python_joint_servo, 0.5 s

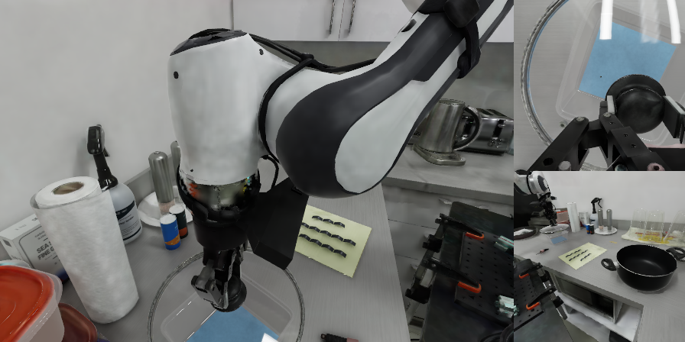R joints 27 34 22 -102 -20 132 39, 453 474 155, 1 -2 -100, -34 94 -3, 47. Camera 259 645 495, 56 -69 -47, -77 -63 1
arm.servo_j([0.463, 0.601, 0.388, -1.781, -0.340, 2.298, 0.679])
arm.gripper.move(0.047)

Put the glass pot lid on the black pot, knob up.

arm.servo_j([0.303, 0.382, 0.420, -1.992, -0.229, 2.323, 0.500])
arm.gripper.move(0.006)
